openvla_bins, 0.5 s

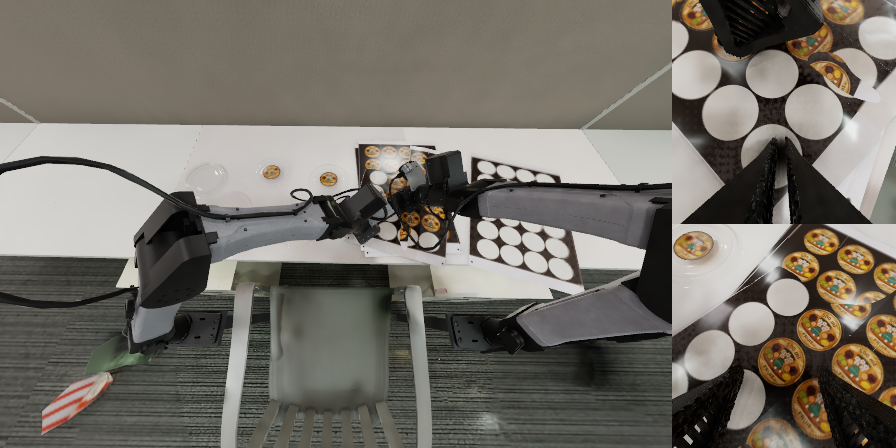R 207 -94 615, -34 -15 93, 84 -50 22, 79. L 109 5 591, 50 7 86, 49 80 -35, 12. Camera 562, 0 -40 -91

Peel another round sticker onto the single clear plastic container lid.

128 129 128 127 127 129 217 128 128 128 128 128 128 30
